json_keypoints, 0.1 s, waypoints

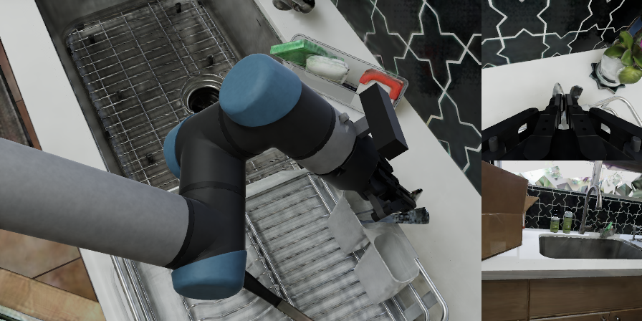R 764 -115 442, 64 -30 -71, -20 -95 22, 6. Camera 472 -361 1126, 13 46 -88, 96 -28 0
{"arm": {"points": [687.7, -78.7, 527.1, 766.6, -102.5, 438.9, 761.5, -126.9, 444.6]}}

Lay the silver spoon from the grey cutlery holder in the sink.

{"arm": {"points": [693.3, -82.5, 555.7, 771.6, -108.9, 468.1, 767.6, -128.0, 472.5]}}
